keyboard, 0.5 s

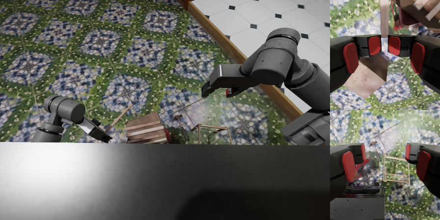R 266 682 420, 0 96 28, 100 0 -1, 106. L -362 921 271, 3 100 5, 77 1 -64, 3. Base. Camera 984, 0 90 43, 100 -1 0

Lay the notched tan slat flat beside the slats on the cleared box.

R> x1 L> d51 f3 w54 e25 x3
